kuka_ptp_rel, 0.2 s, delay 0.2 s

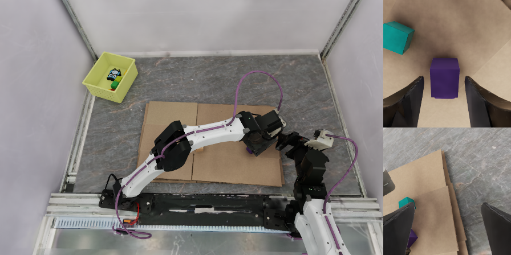R joints 2 34 7 13 3 23, 275 -288 117, 97 -1 -24, -10 -92 -38, 85. L joints -62 135 119 -49 -6 -11, 259 -158 55, 28 -31 -91, -76 -65 -1, 51. Camera -166 -6 977, 46 10 -88, 13 -99 -4

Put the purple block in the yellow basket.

L: PTP_REL {A1 0.03, A2 0.06, A3 0.18, A4 -0.06, A5 0.00, A6 0.03}
L: GRIP(52.5)
